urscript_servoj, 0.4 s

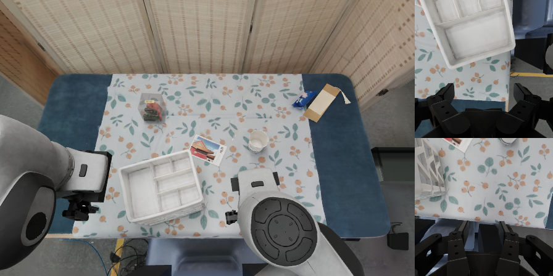R joints 31 -50 -1 -166 -10 119 -16, 271 -128 278, 13 -9 -99, 10 -99 10, 44. L joints 0 -41 -1 -154 1 113 46, 327 253 319, 0 3 -100, -100 2 0, 85. Camera 230 -19 864, 38 0 -92, -1 -100 -1
servoj([0.5438, -0.8703, -0.0193, -2.8991, -0.1830, 2.0815, -0.2780]) # right
rq_move(124) # right
servoj([0.0023, -0.7211, -0.0137, -2.6887, 0.0186, 1.9651, 0.7978]) # left
rq_move(0) # left

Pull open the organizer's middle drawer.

servoj([0.7826, -0.7928, -0.0310, -2.9306, -0.2981, 2.1669, -0.7411]) # right
rq_move(122) # right
